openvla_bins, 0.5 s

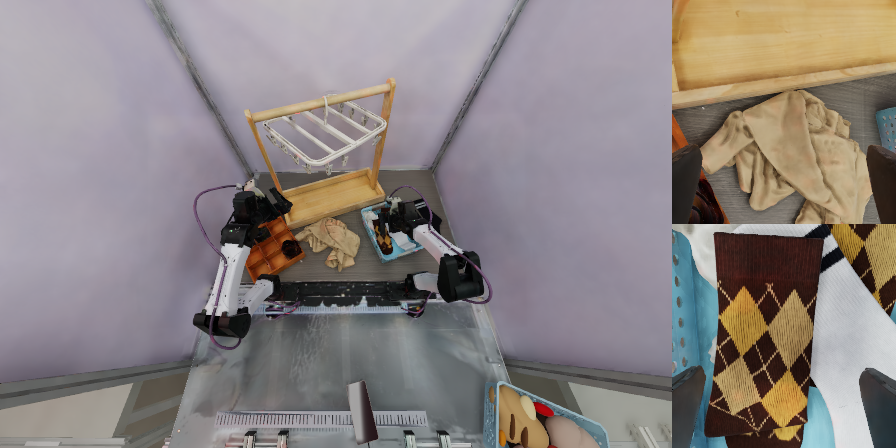R 253 13 979, -24 -13 96, 95 -23 21, 85. L -223 -66 800, 19 -50 85, 86 -33 -39, 88. Camera 950, -3 -50 -86

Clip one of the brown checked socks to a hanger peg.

128 128 129 129 128 129 248 128 128 128 128 128 128 255
